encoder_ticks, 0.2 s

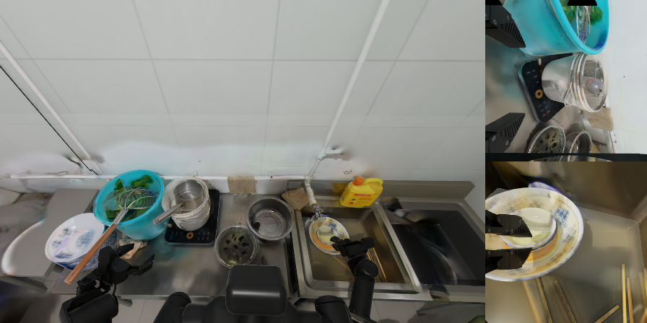R joints 1 -27 -31 -85 -108 40 -56, 449 -506 -51, 52 3 -85, -82 -26 -51, 19. L joints 38 26 82 -146 26 65 -72, 266 459 253, 75 -28 -59, -36 -93 -2, 108. Camera -42 22 1163, 68 3 -73, 4 -100 0
2063,1740,1697,1085,815,2503,1415,19,2479,2347,2978,388,2343,2789,1223,108

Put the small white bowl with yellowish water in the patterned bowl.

2071,1740,1688,1068,802,2506,1397,20,2479,2347,2978,388,2343,2789,1223,108
